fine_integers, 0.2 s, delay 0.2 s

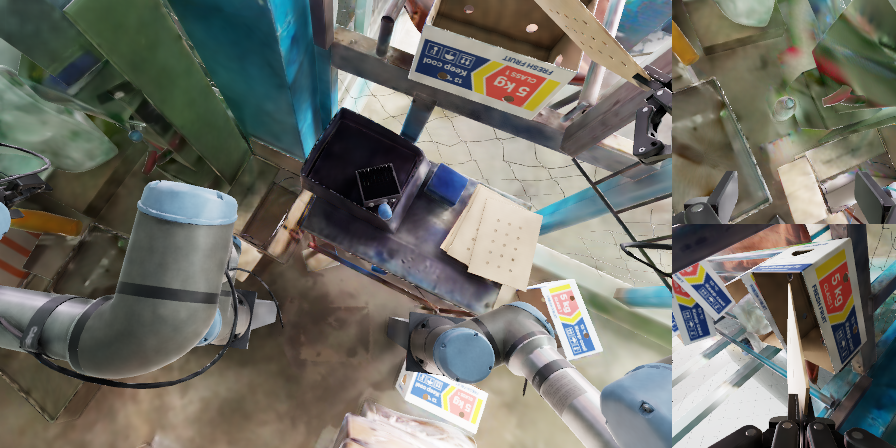R 362 -326 1298, 83 21 -51, -54 49 -68, 4. L 220 704 887, 34 9 -94, 72 -67 19, 88. Camera 80 -9 1626, 22 3 -97, 12 -99 0
36238,-32566,129820,-11699,17861,-3996,415,22003,70418,88680,27663,12512,5395,8758

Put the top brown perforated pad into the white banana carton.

44131,-29278,124941,-13360,17825,-4473,33,22009,70425,88697,27669,12514,5394,8760
